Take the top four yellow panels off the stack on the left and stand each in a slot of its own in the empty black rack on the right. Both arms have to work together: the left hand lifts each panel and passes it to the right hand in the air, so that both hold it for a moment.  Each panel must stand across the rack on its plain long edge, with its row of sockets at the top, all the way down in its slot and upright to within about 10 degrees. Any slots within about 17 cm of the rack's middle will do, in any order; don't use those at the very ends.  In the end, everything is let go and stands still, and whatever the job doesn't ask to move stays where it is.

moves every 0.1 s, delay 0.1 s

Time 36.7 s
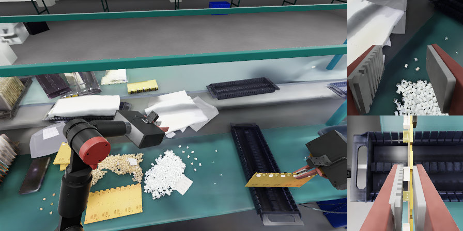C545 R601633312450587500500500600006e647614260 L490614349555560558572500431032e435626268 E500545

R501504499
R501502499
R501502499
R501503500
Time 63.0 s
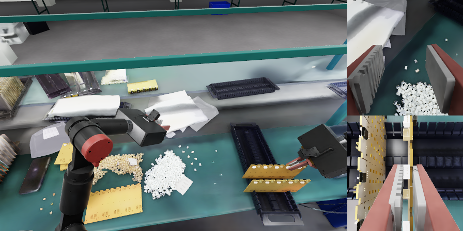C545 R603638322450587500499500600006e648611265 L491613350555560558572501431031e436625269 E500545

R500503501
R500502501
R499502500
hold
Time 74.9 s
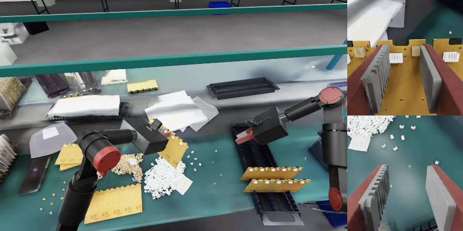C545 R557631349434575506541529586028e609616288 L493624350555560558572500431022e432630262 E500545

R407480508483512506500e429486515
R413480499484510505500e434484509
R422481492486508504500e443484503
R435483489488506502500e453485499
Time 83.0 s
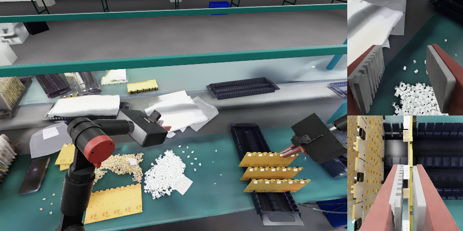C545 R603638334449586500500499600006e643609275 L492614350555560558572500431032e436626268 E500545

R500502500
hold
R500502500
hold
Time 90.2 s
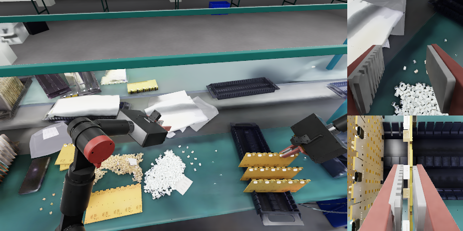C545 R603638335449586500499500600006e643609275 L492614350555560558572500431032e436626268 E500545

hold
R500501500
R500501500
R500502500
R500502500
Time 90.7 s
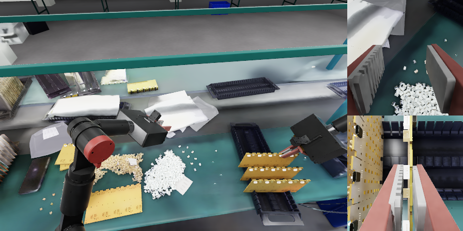C545 R603639335449586500499499600006e643610274 L492614350555560558572500431032e436626268 E500545

R500503500
R500500500
R500500500
hold
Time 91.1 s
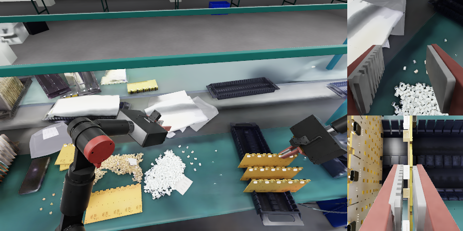C545 R603640335449586500499499600006e643610274 L492614350555560558572500431032e436626268 E500545

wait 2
R500501499
R500502500
hold
R500502500
R500503500
R500504500
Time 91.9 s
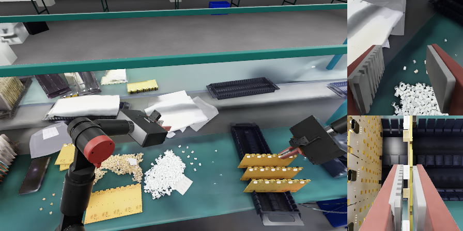C545 R603641335449586500499499600006e643610274 L492614350555560558572500431032e436626268 E500545

R500504500
R500503499
R500502500
R500503500
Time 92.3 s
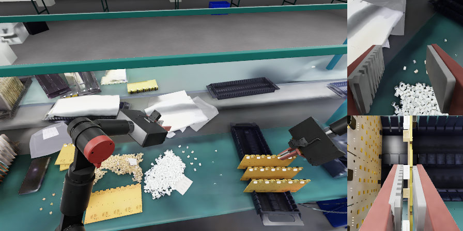C545 R603642335449586500499499600006e643611273 L492614350555560558572500431032e436626268 E500545

R500503500
R500503500
R500503500
R500502500
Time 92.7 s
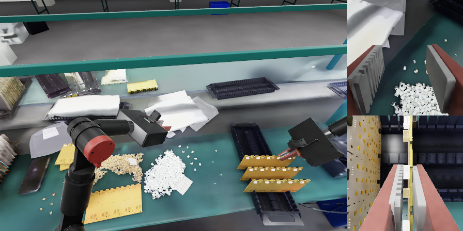C545 R603644335449586500499499600006e643611273 L492614350555560558572500431032e436626269 E500545

R500500500
hold
R500499500
hold
L495503504500499502500e498499502
L482514516498496505500e495498506
L463527530494491509500e492496512
L444538540491486512500e488494517
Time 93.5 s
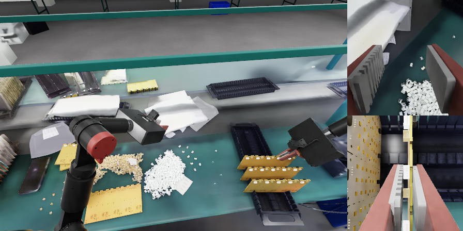C545 R603644335449586500499499600006e642611273 L487618355550564558575501434032e435625270 E500545

L425544544489482514500e485492521
L409546542486479515500e483489524
L399545535484478514500e482486526
L393542525482477511500e481484526
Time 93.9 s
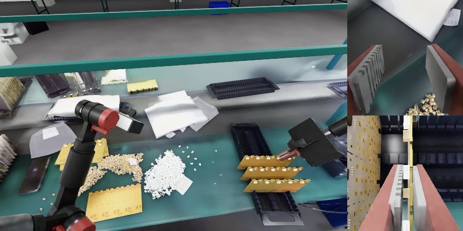C545 R603644335449586500499499600006e642611273 L453638372518583553590508457032e428621279 E500545

L395538512481476507500e481482526
L405533499481478504500e482480525
L419528489481480501500e483480523
L436523483483482498500e485480520
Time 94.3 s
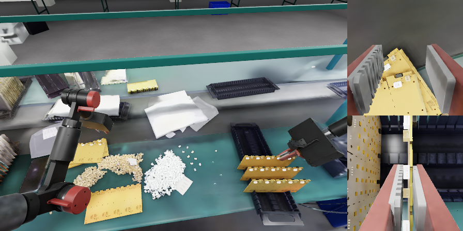C545 R603644335449586500499499600006e642611273 L411655374496596529599508486032e421614290 E500545

L452518480485485496500e487482517
L468514481488489495500e489484514
L481508486492492495500e492488510
L490504492495496497500e496492506
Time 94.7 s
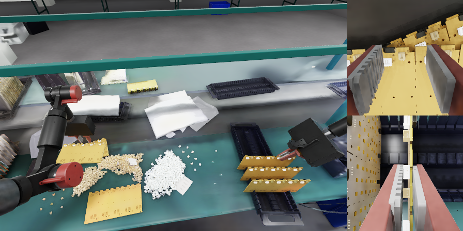C545 R603644335449586500499499600006e642611273 L393663366498600508600502505032e416607296 E500545

L496501497e498496503
hold
hold
hold
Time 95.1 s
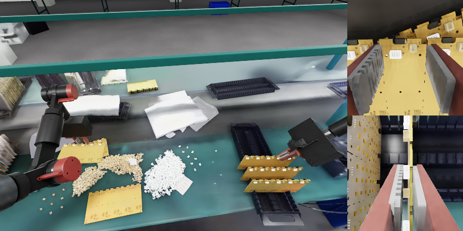C545 R603644335449586500499499600006e642611273 L391663365499600505600500507032e415605297 E500545

hold
R500500500500500500522 L499503500500500501500
R500500500500500500522 L499506499501500503500
R501496500500500500516 L499506499
R501493500 L500505500
R501492500 L500503500
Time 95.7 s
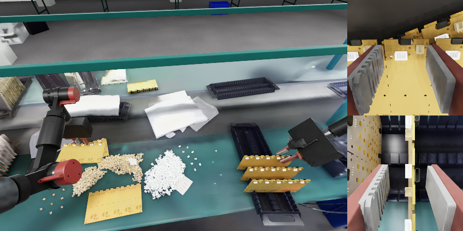C545 R603643334449586500499500600028e642611273 L390665365497600506600503507032e415606296 E500545

R501495500
R501495500 L500501500
R501494500 L500501501
R501494500 L500502500
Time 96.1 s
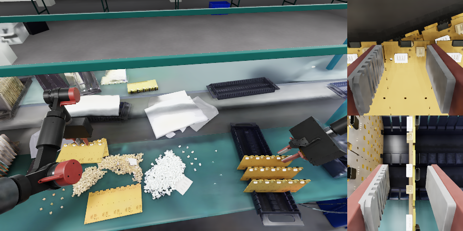C545 R603641334450586500499500600028e643610274 L390665365496600506600503507032e415607296 E500545

R501494500
R501495500 L500501500
R501496500
R500497500 L500501500
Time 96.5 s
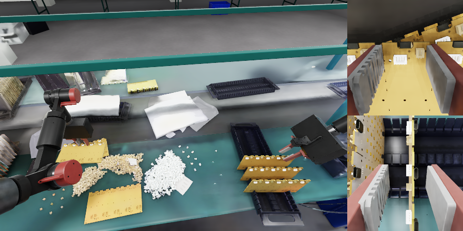C545 R603639334450586500499500600028e643610274 L390666365496600506600503507032e415607296 E500545

R500497500 L500501500500500500468
R501496500 L500500500500500500468
R501496500 L500499500500500500478
R500496500 L500500500500500500479
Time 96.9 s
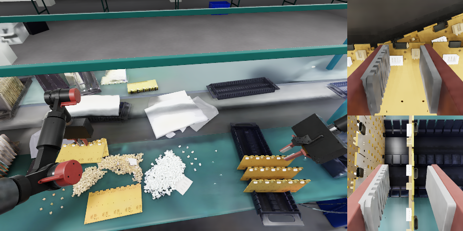C545 R604638334450586500499500600028e643609275 L390666365497600506600503507022e415607296 E500545

R500496500 L500500500500500500479
R501497500
R501497500
R501496500
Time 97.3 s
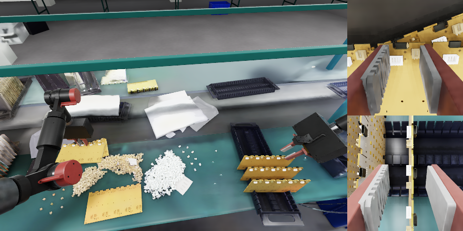C545 R604637334450586500499500600028e643609275 L390666365497600506600503507022e415607296 E500545

R500496500
R500496500
R501497500
hold
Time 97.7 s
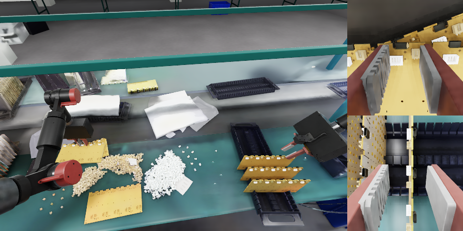C545 R604635334450586500499500600028e643608276 L390666365497600506600503507022e415607296 E500545

hold
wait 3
L500492500505500500490
L501484499511501500490
L502480497515501501490
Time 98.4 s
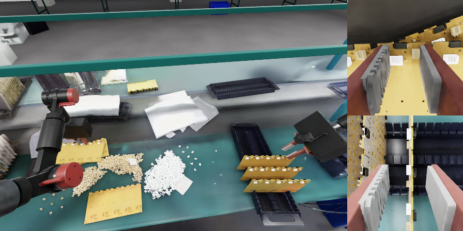C545 R604635334450586500499500600028e643608276 L390664365496599512600503507022e417609294 E500545

L501477495518500501490
L507471493518502501490
L513467492518504501490
L519469492515506500490
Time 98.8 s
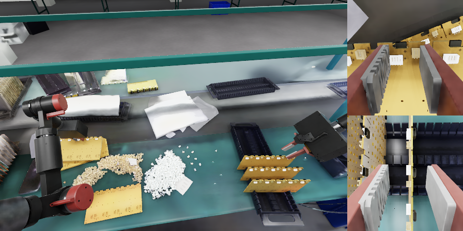C545 R604635334450586500499500600028e643608276 L392652364495593537600503505022e425618284 E500545

L521472491512507500490
L513484495506504500490
L504497498
hold
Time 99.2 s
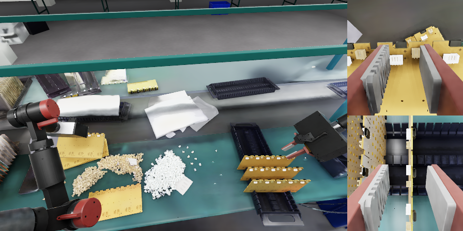C545 R604635334450586500499500600028e643608276 L398643361498587550600503498022e431620278 E500545

hold
L502497503501501500490e499500500
L509491510504503501490e497502499
L519484518507505502490e494504498
L530479523509508502490e492505497
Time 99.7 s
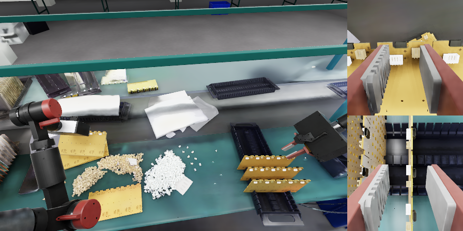C545 R604635334450586500499500600028e643608276 L401640364499585553600504495022e430621278 E500545

L542475525511511502490e490506497
L556473523513513501490e489508495
L569474517513516500490e489508494
L580478507511518499490e489508494
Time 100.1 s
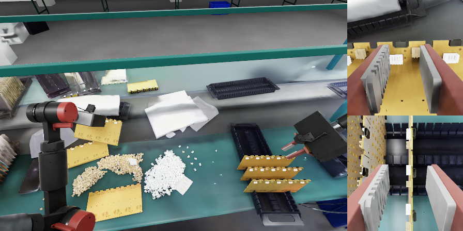C545 R604635334450586500499500600028e643608276 L422629374508574567598508479022e426624276 E500545

L588482495509519497490e488507494
L592488483507521496490e489508493
L590495471505521495490e490507492
L583500462503519494490e491507492
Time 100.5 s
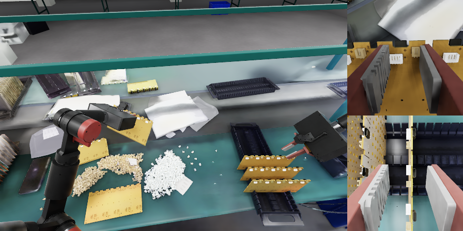C545 R604635334450586500499500600028e643608276 L460622370532564570588508453022e422627274 E500545

L572503458501518495490e492506493
L559505460499515496490e494504495
L542504467499511496490e496503496
L524503479499506498490e497502497
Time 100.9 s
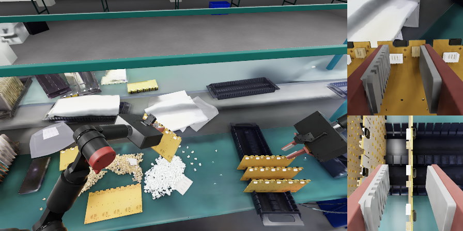C545 R604635334450586500499500600028e643608276 L489623354552560560575502433022e419629271 E500545

L508502492e499500500
hold
hold
hold
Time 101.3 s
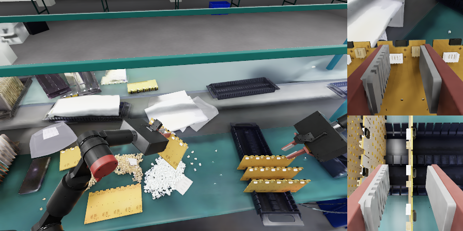C545 R604635334450586500499500600028e643608276 L493624350555560558572500431022e418630270 E500545

hold
R496500503500501500500e497501502
R484500511499504502500e488504509
R469499520498509503500e475507517
R454497528496512505500e462509523
R440494532494514507500e451509528
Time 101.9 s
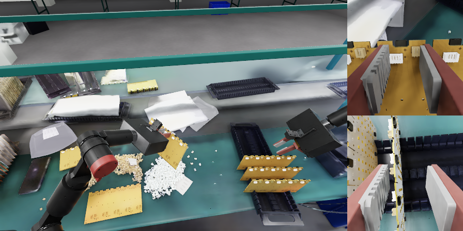C545 R595635340447585502509503600028e635610281 L493624350555560558572500431022e418630270 E500545

R428491533492517508500e441507528
R419488529490518509500e433505526
R412485523488518509500e427501522
R407483515486517510500e424496516
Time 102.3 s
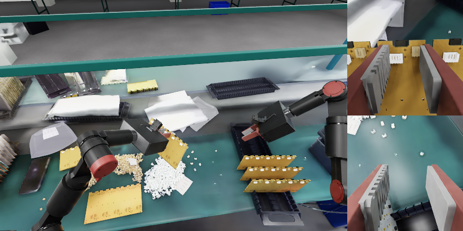C545 R564631353439579506534519592028e610612291 L493624350555560558572500431022e418630270 E500545

R407482507484515509500e424491510
R410482498482513508500e427487504
R416482490483511507500e434486497
R426484485484509505500e442486493
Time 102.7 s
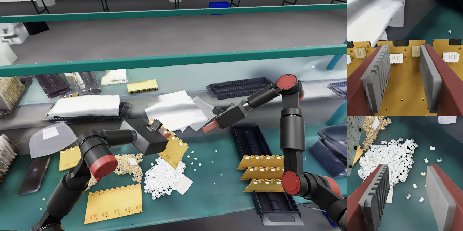C545 R526624354431572502550546574028e580609294 L493624350555560558572500431022e418630270 E500545

R439486483487507503500e453486491
R455489485490505502500e466489491
R474494490494503501500e481493495
R490498496e493497498
